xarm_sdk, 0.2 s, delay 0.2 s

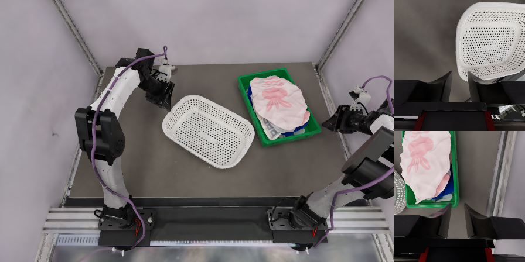R 341 -473 104, 71 29 -63, 14 -95 -28, 36. L 416 175 139, 20 -41 -89, -56 -79 24, 40. Camera -110 18 860, 49 3 -87, 0 -100 -4
right.set_servo_cartesian([340.9, -473.2, 103.6, -155.9, -45.9, -9.5])
right.set_gripper_position(349)
left.set_servo_cartesian([416.3, 174.7, 138.7, 164.7, -23.1, -29.0])
left.set_gripper_position(397)

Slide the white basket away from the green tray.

right.set_servo_cartesian([393.3, -463.5, 78.4, -155.6, -49.8, -8.0])
right.set_gripper_position(351)
left.set_servo_cartesian([416.0, 174.6, 138.7, 164.6, -23.1, -29.0])
left.set_gripper_position(395)
